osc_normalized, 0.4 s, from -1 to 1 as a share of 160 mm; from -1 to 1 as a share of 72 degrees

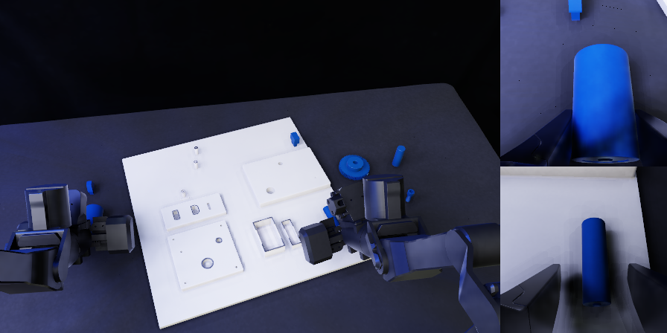R 338 -227 21, 72 16 -68, 22 -98 0, 37. L 394 223 20, 73 -6 -68, -7 -100 0, 30. Camera -109 -10 734, 65 -8 -76, -14 -99 -1

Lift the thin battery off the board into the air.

[0.000, -0.001, -0.003, -0.001, 0.002, 0.008, 0.82, -0.002, 0.002, -0.005, 0.001, 0.000, -0.002, -0.22]
